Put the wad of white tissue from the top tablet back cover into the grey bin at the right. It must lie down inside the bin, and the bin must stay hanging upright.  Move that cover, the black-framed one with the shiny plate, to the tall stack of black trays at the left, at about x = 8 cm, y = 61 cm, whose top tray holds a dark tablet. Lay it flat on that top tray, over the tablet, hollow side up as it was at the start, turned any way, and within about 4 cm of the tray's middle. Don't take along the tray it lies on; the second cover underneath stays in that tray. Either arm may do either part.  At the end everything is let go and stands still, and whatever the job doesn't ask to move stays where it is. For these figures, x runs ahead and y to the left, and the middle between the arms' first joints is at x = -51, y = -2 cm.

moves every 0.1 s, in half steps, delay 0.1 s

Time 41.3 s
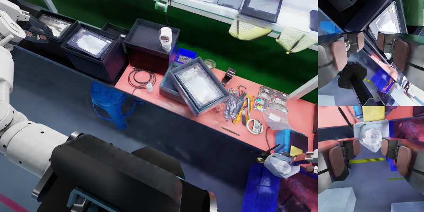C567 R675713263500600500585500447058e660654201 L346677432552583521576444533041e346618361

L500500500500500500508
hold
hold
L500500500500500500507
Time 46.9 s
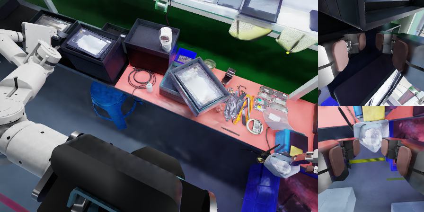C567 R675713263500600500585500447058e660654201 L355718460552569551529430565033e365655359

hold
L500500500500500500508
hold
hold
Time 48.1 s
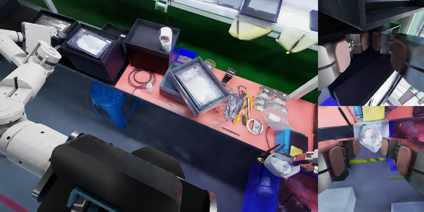C567 R675713263500600500585500447058e660654201 L355718460552569551529430565028e365655359

hold
hold
L500500500500500500507
hold
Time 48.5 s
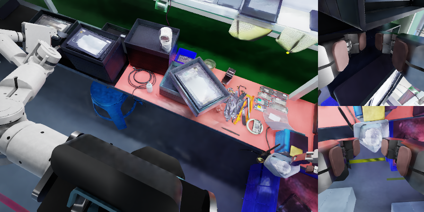C567 R675713263500600500585500447058e660654201 L355718460552569551529430565033e365655359

hold
L500500500500500500505
L500500500500500500507
hold
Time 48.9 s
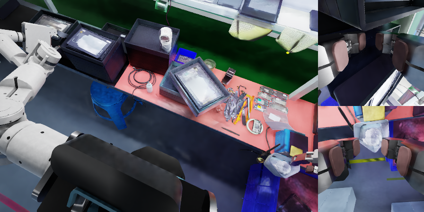C567 R675713263500600500585500447058e660654201 L355718460552569551529430565028e365655359

L500500500500500500505
L501500497500500500509
L504500494
L507500492
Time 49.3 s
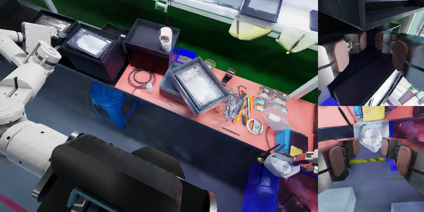C567 R675713263500600500585500447058e660654201 L355718460552569551529430565026e366655359

L510500489500500500509
L511502486
L513502485
L512500488
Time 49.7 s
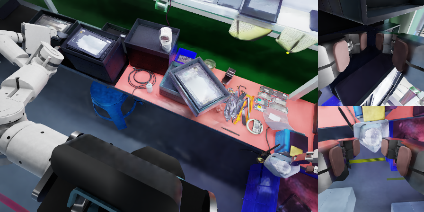C567 R675713263500600500585500447058e660654201 L356717458550569552530430564031e368657359

L512500488
L514502487
L512500488
L500500500500500500500
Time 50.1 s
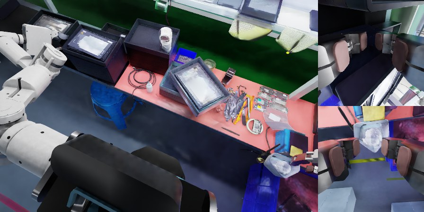C567 R675713263500600500585500447058e660654201 L357717456550569552529430565031e371659358

L500500500
L502498495
hold
hold
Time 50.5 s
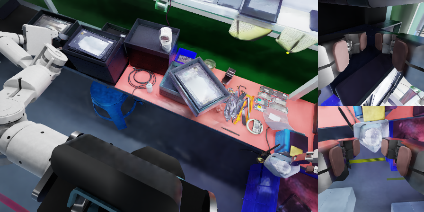C567 R675713263500600500585500447058e660654201 L358717456551569552529430565031e371659358

hold
L498490501
L495478502
L495478502499502498500
L499478503
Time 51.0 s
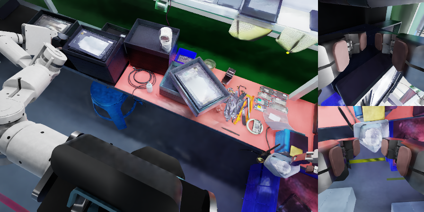C567 R675713263500600500585500447058e660654201 L358715455551569551530430565031e370658359

L499474503
L499478503
L502488499
L505496496
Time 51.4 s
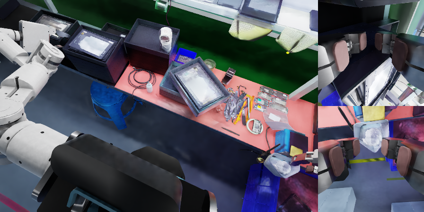C567 R675713263500600500585500447058e660654201 L358711455552569550530430565031e369655360

L506498495
L506500495
L505500496
L505500496
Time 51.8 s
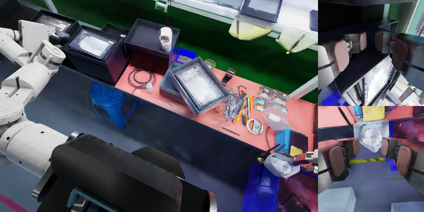C567 R675713263500600500585500447058e660654201 L358710455551569551530430565031e370656360

L505500496
L505500496
L505500496
L505500496
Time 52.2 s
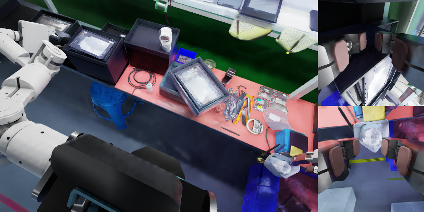C567 R675713263500600500585500447058e660654201 L358710454551569551529430565031e371656360

L505500496
L505500496
L505502496
L503500497
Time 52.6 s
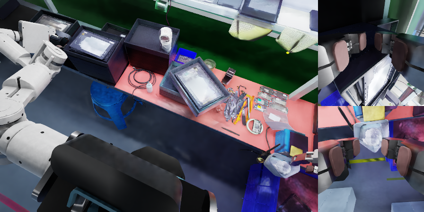C567 R675713263500600500585500447058e660654201 L359710453551569551529430565031e372657360

L505500496
L505500496
L505500496
L503500497
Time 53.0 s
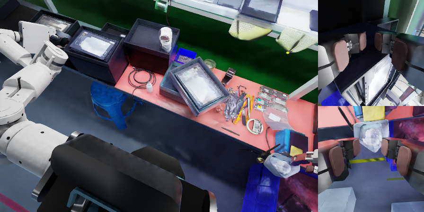C567 R675713263500600500585500447058e660654201 L359710453551569551530430565031e373657360

hold
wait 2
L488492499
L478484499
L466464487500498500505
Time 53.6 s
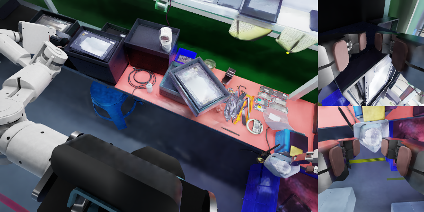C567 R675713263500600500585500447058e660654201 L358709452552569550530430565031e371656360

L456444476500498500505
L454430466500500500507
L459424457500500500506
L460422454500498500507
